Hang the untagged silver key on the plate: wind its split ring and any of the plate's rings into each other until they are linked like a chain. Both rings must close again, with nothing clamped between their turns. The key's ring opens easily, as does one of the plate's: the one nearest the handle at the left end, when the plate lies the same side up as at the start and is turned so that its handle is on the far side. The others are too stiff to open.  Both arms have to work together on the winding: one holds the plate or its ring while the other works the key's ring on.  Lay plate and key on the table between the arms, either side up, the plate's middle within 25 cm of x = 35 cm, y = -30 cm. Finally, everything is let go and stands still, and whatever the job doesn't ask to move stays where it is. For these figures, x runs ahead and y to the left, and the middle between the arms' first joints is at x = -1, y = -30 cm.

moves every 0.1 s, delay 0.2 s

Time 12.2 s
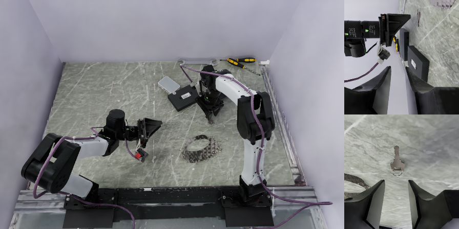C559 R556728388496600505580501560035 L500705361596523513478597489022

R500501499
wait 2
R500508499
R501514500499499499500
R501517500
R501520498
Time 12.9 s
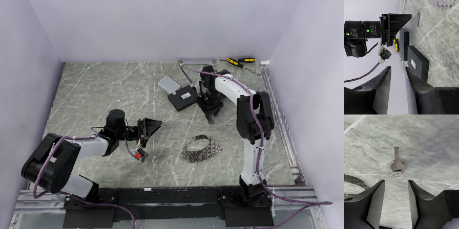C559 R556729388496600505580501560035 L500705361596523513478597489022

R502518497
R502516495
R502514495
R503514495
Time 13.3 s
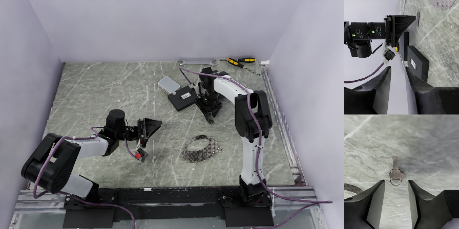C559 R556733389496600505580501560035 L500705361596523513478597489022

R502515495
R503513494
R503512493
R503510493
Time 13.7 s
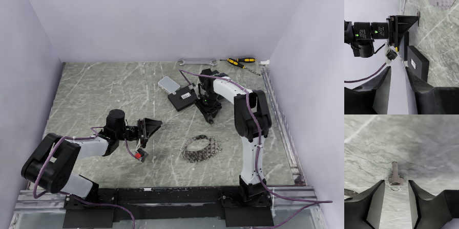C559 R555735389496600505580501560035 L500705361596523513478597489022

R503509494
R503508494
R503507493497499499500
R503507493497499499500
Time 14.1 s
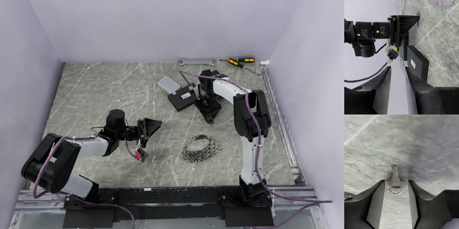C559 R555736389495600505580500560035 L500705361596523513478597488022

R503506493497499498500
R503505493
R503504494
R502502495
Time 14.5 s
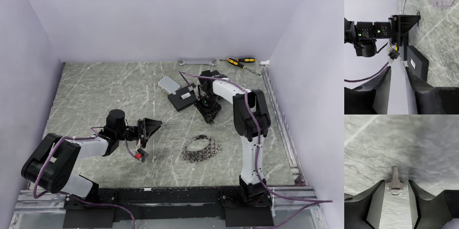C559 R556737389496600504580501560035 L500705361596523513478597488022

R501502495
R501503495
R501502495
R501502495
R501502495
R501502495
R501502495
R501502495
R501502495
R503502493
R504503491
R504504491499499500494
R504505492498500500494
R503505493498500499492
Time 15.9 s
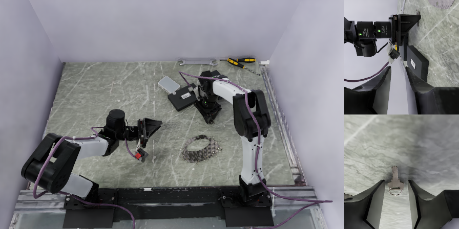C559 R556737389496600505579500561034 L500705361596523513478597488022

R503505494
R503505493
R503505493
R502505493497501500500
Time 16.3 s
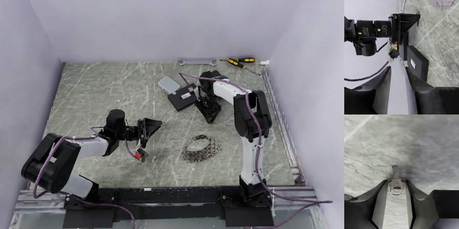C559 R556737389496600506579499562026 L500705361596523513478597488022

R502505493497501500500
R503505493497501500493
R503505492497501499493
R503505493497501499494
R503505493497501499495
R503505493497501500495
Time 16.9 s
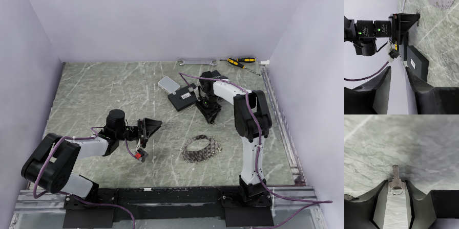C559 R556737389496600506579499562025 L500705361596523513478597488022

R502505493497501500489
R502505493497501500490
R502504493497501500490
R503505493497501500490
R503505493497501500490
R503505493497501499490
R502505493497501499490
R502505493497501500490
R503505493497501500490
R503505493497501500490
R503505493497501499490
R502505493497501499490
R503505493497501500490
R502504493497501500490
R502505493497501500490
R503505493497501499490
R502505493497501499490
R502505493497501500490
R502497494497501500490
R502490495497501500490
R500481496497501500490
R498471497
R491462499500500501490
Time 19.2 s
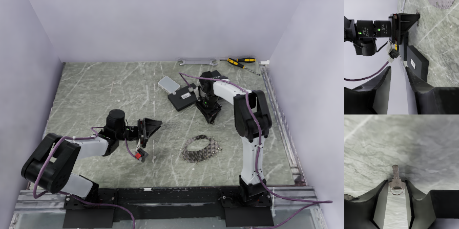C559 R557737387497600504579500562025 L500705361596523513478597488022

R484455500502500503490
R475454493502498504490
R467452486503497506490
R459452480504497507490 L502500500
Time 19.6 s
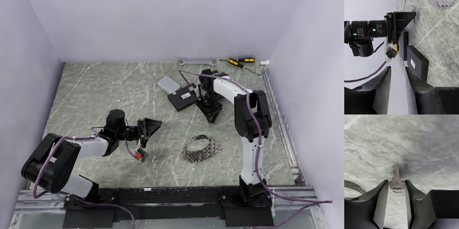C559 R556732386498600499578502562025 L500705361596523513478597488022

R456452478505497508490 L504500499501502500500
R463458483505499508490 L504500499
R464462481504500508490 L505499500502502499500
R464464480504500508490 L506496500503503498500
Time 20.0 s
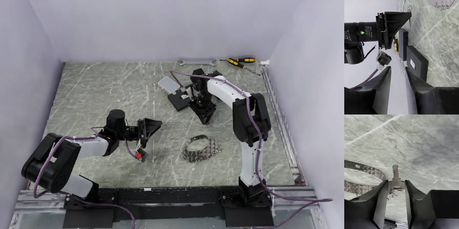C559 R545724379494600499574505568025 L500706361596524512478597487022

R468466482504500507490 L506495500504503498500
R464464479504499508490 L506492500505504498500
R463464477503499508490 L507490500506504497500
R467466480503500507490 L507490500506504497500
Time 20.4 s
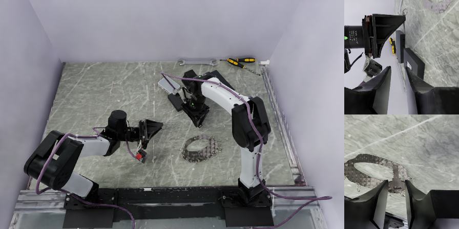C559 R536720373490600499571508570025 L501708360596525511477596487022

R466465480503500508490 L508489500506505496495
R468464484504500508490 L508488500507505496495
R469463487505501509490 L508487500507505496500
R474465490505501508490 L508486500507505496500
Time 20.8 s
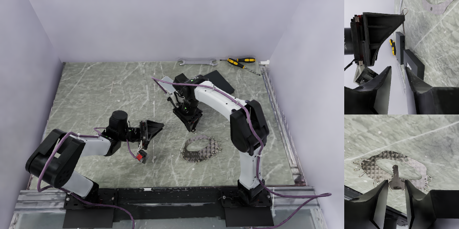C559 R528717365489599496569511572025 L502708360597524510477597488017

R477467492505501508490 L508486500507505496500
R480469493505501508490 L508486501506505496500
R481470494505501508490 L507486501506505496500
R481470495505501508490 L507485502506505496500
